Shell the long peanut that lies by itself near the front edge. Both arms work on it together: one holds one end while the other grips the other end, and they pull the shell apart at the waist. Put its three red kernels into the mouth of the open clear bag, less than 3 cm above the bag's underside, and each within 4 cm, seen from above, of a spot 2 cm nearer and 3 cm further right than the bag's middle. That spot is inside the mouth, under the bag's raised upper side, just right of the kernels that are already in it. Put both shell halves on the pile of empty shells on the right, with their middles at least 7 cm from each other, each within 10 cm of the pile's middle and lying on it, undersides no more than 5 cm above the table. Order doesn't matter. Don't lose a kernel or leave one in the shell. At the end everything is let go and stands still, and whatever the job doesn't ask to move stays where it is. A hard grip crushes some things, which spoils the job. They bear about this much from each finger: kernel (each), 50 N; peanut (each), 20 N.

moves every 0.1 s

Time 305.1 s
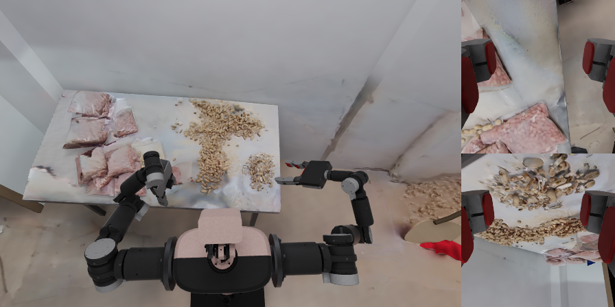C559 R574805398437567540445498416106e642765305 L419807367493600503474502404106e390744339

hold
hold
hold
hold
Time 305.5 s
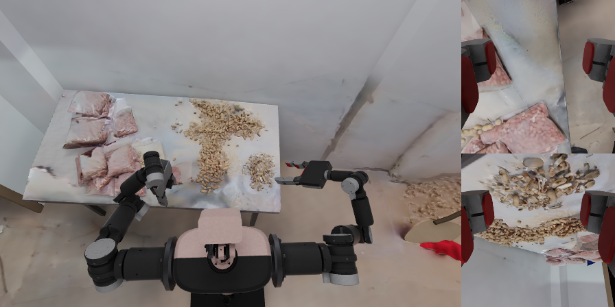C559 R574805398437567540445498416106e642765305 L419807367493600503474502404106e390744339

hold
hold
hold
hold
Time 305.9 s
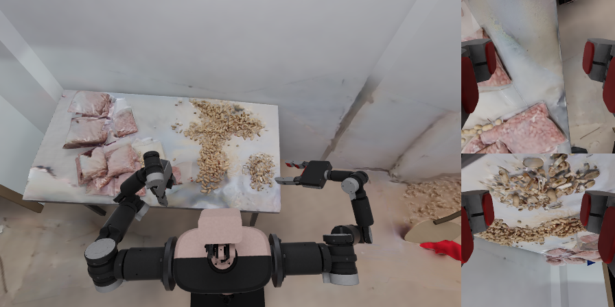C559 R574805398437567540445498416106e642765305 L419807367493600503474502404106e390744339

done
